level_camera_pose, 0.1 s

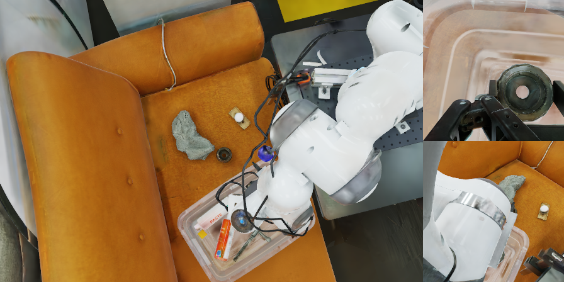R 200 1401 107, 33 90 28, 64 0 -77, 60. Camera 1499, 0 98 21, 100 0 0
R550850277533590528564500423060

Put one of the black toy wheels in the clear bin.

R550857275533590528564500423021
